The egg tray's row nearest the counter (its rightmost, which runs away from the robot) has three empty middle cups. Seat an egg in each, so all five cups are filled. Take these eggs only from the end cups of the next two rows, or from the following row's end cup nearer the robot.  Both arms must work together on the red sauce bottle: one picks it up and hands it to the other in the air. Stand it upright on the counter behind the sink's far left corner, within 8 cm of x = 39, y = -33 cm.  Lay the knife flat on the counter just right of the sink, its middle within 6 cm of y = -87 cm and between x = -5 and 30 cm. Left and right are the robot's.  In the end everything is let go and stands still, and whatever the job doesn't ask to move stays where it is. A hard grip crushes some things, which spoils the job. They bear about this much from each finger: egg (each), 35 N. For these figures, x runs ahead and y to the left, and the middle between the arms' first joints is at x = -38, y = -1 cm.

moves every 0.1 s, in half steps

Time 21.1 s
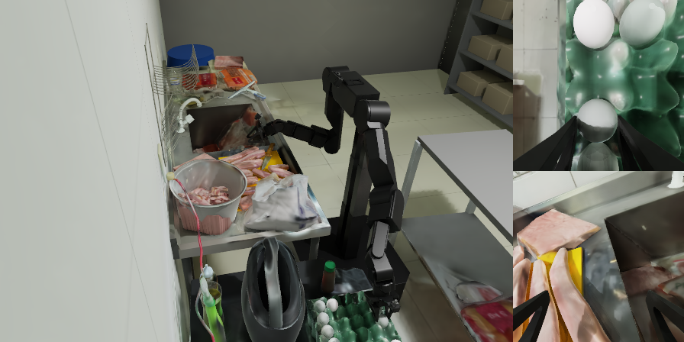C536 R485764692409536481492530595099e600778714 L604804448507590457401500483040e629740536

L504500501500500498495
L504500499500500500495
L504490493500500500506
L504480489
L507462487
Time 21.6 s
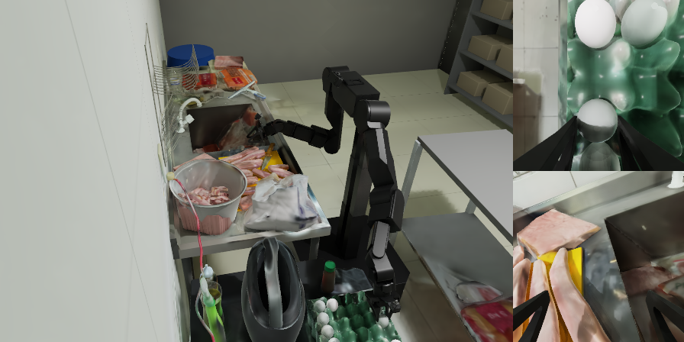C536 R485764692409536481492530595099e600778714 L605804448507591459401500483040e630739535

L503442482
L498416481
L497398483494502499500
L471408504492504498500
L440422523490504500500
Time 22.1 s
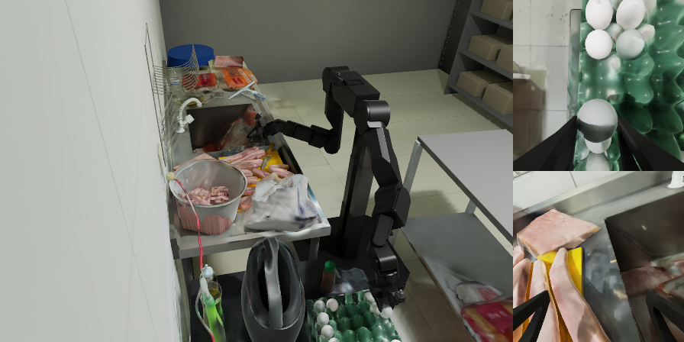C536 R485764692409536481492530595099e600778714 L603787448509591460402501480040e633736534

L410456545491508502500
L398488562496508501500
L394508573500506502500
L387498567497506504500
L405502549495506503500
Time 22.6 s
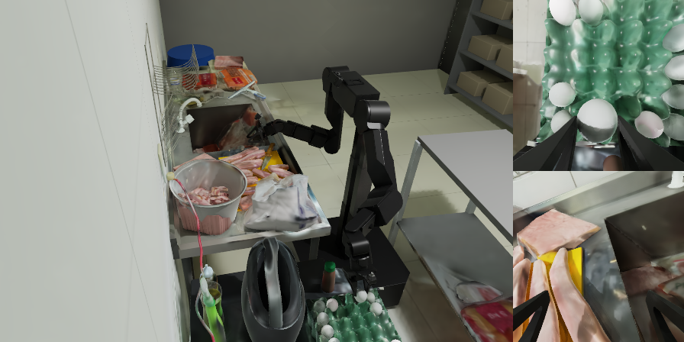C536 R485764692409536481492530595099e600778714 L583786463510590458402502481040e627742537

L423518540497506504500
L460532525
L480536510
L494518501
L498508502
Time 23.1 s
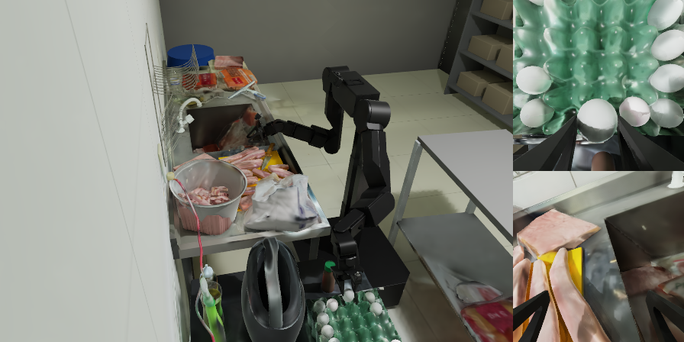C536 R485764692409536481492530595099e600778714 L576792467509590457401502483040e622746540

L494500501
L494498501
L494498501
L494498501
L494498501
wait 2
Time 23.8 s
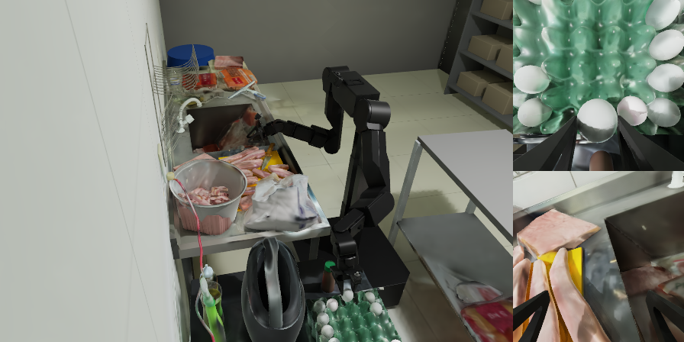C536 R485764692409536481492530595099e600778714 L576792467508590457401501483040e621747540

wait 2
L498512502
L497522504
L499536506
L501542504
L504542503
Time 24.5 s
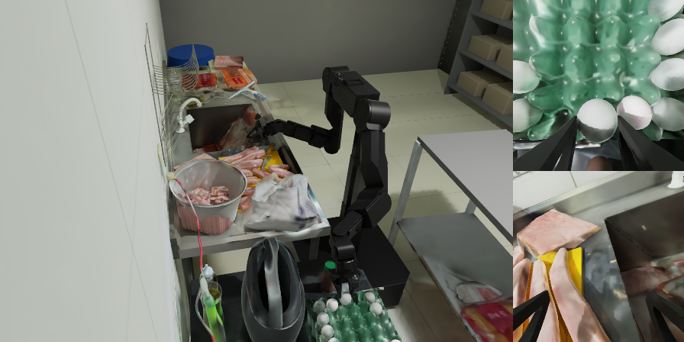C536 R485764692409536481492530595099e600778714 L574798467508590456401500484040e620749542

L504538503
L504530503
L504524503
L504516501
L504512499
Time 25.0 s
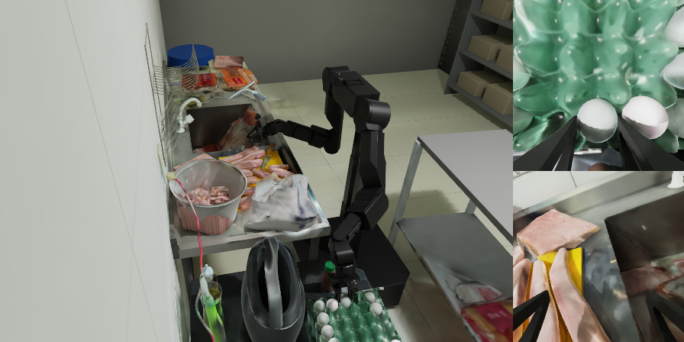C536 R485764692409536481492530595099e600778714 L575804468508590457401501483040e618750544

L502506498
hold
hold
hold
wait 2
L502502500500500500514
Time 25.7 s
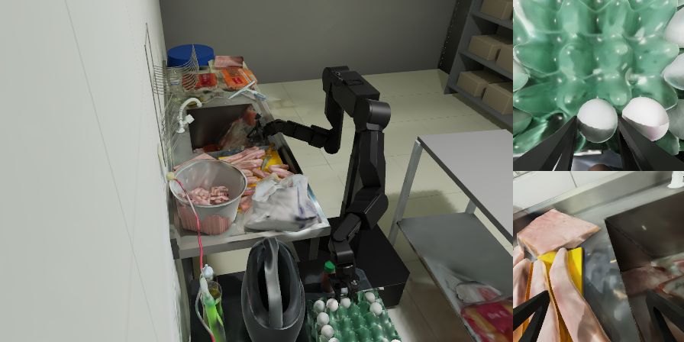C536 R485764692409536481492530595099e600778714 L575804467508590457401501483041e618750544

L502502500500500500507
hold
hold
hold
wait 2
L500488500
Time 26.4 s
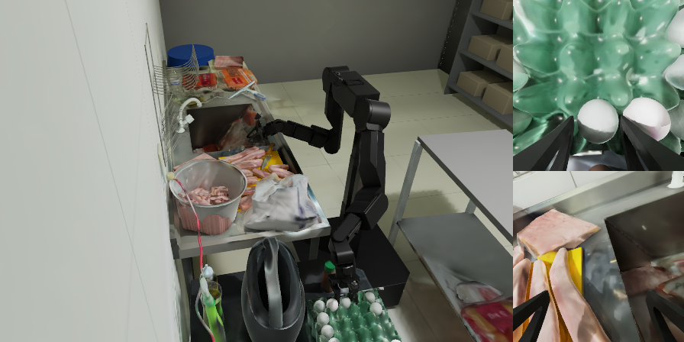C536 R485764692409536481492530595099e600778714 L575804468508590457401501483047e618750544

L500474500
L499444496
L497422493
L527412477492504498500
L551416469494504499500
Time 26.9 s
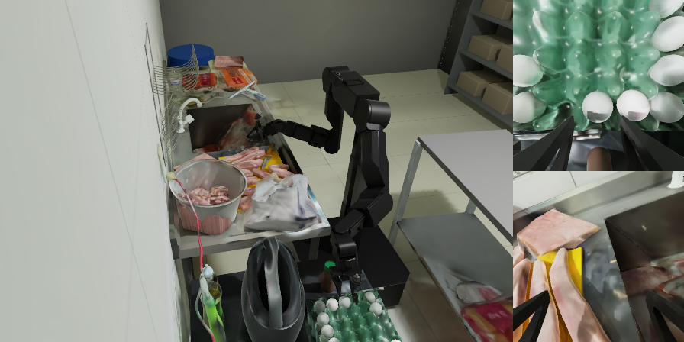C536 R485764692409536481492530595099e600778714 L577794468506592460401500483047e623747541

L591450463498502498508
L610476456502500500508
L612498461504498499509
L601508465505498497505
L563522480
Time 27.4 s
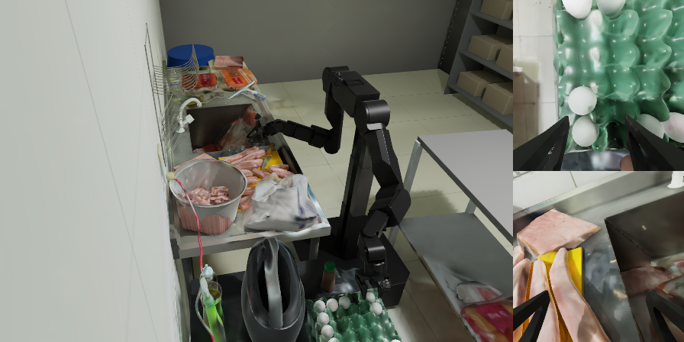C536 R485764692409536481492530595099e600778714 L598792461505593464401499484057e637742540

L534530490
L509520498
L506510501
L502504500
hold
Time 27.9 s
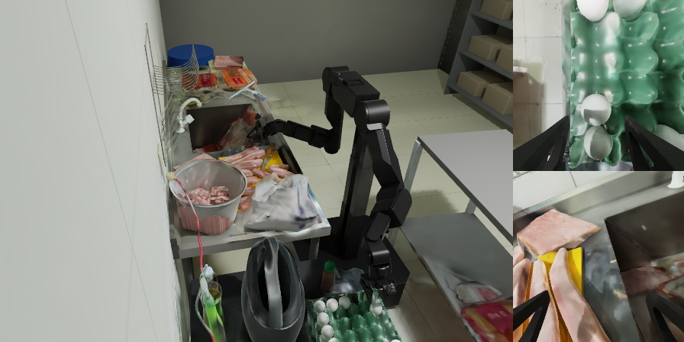C536 R485764692409536481492530595099e600778714 L601794460507593464401501483057e638742540

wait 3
L500510500
L500520500
L497532504
L497538506
L497536506
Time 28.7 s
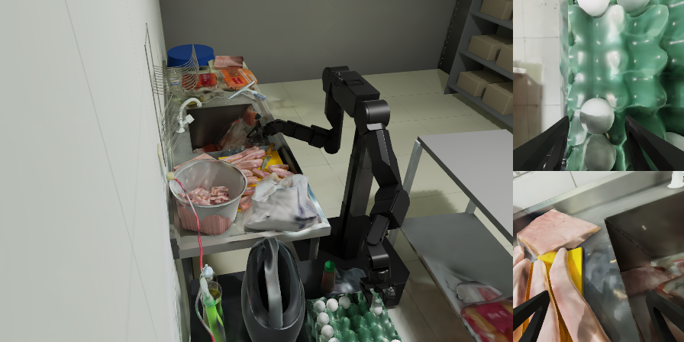C536 R485764692409536481492530595099e600778714 L602800459507593463401501483057e637744541

L499530504
L497520504
L497514504
L495508503
L493504503
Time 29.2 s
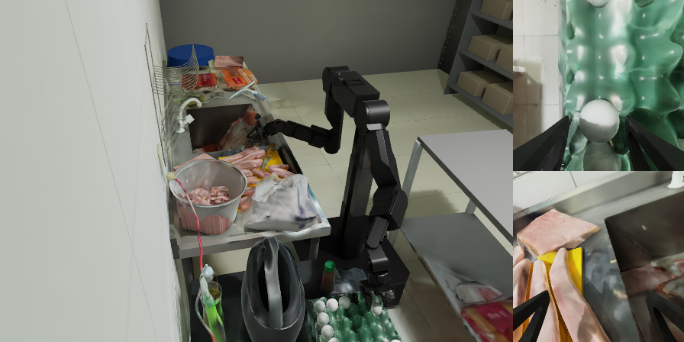C536 R485764692409536481492530595099e600778714 L602803460507593464402501483057e635745541

L494502501
L494502501
L496502501
L496500501
L496500501500500500495
L498500502500500500495
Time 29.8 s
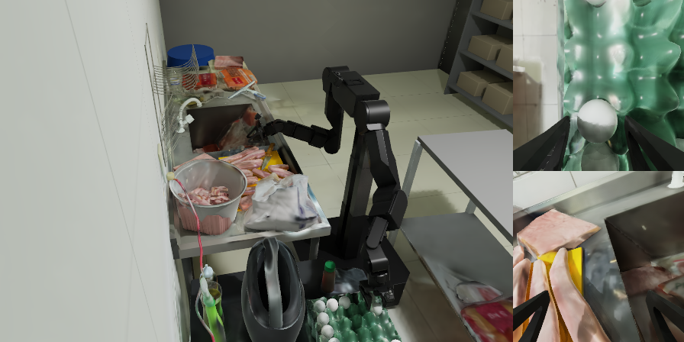C536 R485764692409536481492530595099e600778714 L602804460507593464401501483054e635745541

L498500502500500500492
L500500502500500500492
L500500500498500500492
L500498500498502500492
L500500500500500500492
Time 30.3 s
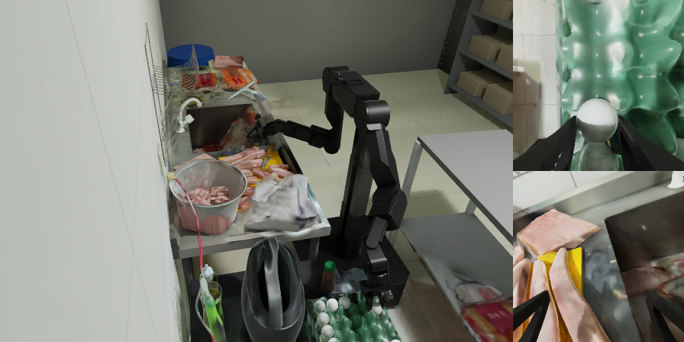C536 R485764692409536481492530595099e600778714 L601804460507593464401501483041e635745541

L502498498500500500492
L502498498500500500495
L502498498498500500495
L504488493500500500506
L503476486
